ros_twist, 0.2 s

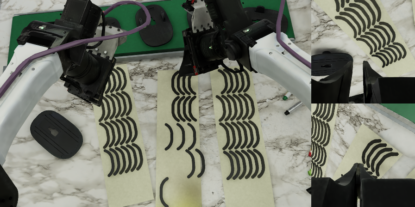R 410 24 78, 24 67 -70, 51 -70 -50, 0. L 320 214 120, 18 -10 -98, -39 -92 2, 17. Camera 4 0 852, 38 10 -92, 4 -99 -9

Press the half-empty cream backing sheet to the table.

right_twist: {linear: {x: 0.052, y: -0.059, z: -0.084}, angular: {x: 0.07, y: 0.14, z: -0.05}}
right_gripper: {position: 0.000}
left_twist: {linear: {x: -0.043, y: -0.134, z: -0.025}, angular: {x: 0.01, y: 0.00, z: 0.27}}
left_gripper: {position: 0.018}
